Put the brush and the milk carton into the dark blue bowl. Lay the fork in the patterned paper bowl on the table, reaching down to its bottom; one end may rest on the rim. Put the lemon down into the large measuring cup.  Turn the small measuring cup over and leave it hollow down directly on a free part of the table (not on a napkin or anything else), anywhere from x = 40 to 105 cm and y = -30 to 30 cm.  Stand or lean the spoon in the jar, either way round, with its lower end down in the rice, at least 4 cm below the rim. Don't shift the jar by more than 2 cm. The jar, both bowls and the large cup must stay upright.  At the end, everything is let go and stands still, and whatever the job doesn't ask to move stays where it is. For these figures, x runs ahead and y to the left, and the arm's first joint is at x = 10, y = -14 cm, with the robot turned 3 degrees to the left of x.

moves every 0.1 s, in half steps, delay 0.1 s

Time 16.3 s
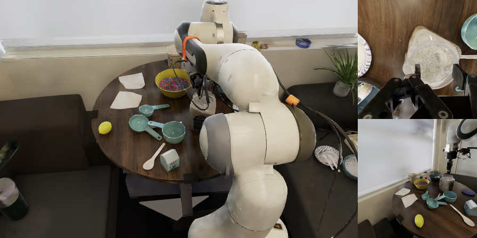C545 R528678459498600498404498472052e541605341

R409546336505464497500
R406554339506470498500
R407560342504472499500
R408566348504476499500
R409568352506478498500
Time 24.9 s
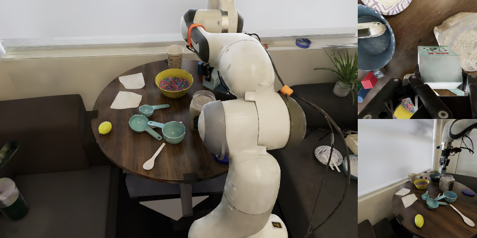C545 R539673484499600508440506420052e542610358

R598566675507482496490
R595570673510484497490
R579562653508486498490
R568550633508490498490
R543526594508492500490
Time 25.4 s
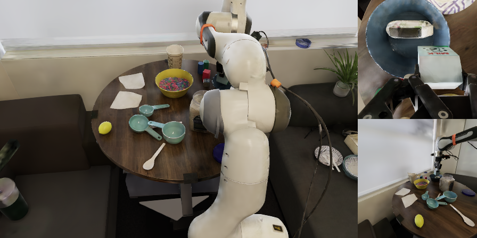C545 R555687509501600509447508415052e545623382

R524504560506494500490
R513488532504494501490
R508480516
R507480511
R509486510
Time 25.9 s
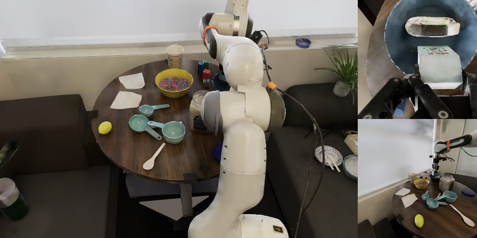C545 R558691517501599511449510414052e546632390

R508492508
R508500506
R505504505
R501504502
hold
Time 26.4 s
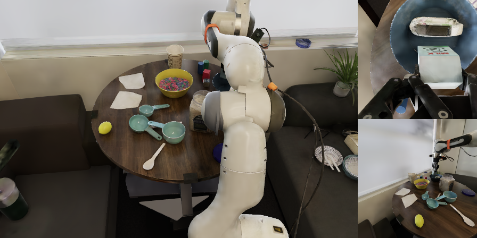C545 R559689518501599512450511414052e547633391

hold
R498496499
R498498499
R498498499
R497500497
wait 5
R499530498494506500490
R500560500488510501490
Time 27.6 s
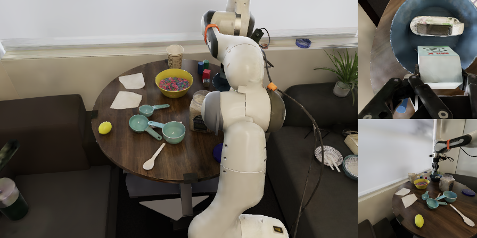C545 R559689518500599512451510414052e547633392

R501560502488510501490
R501570510490510501490
R502566514492508500490
R504560514494508500490
R503550512494508500490
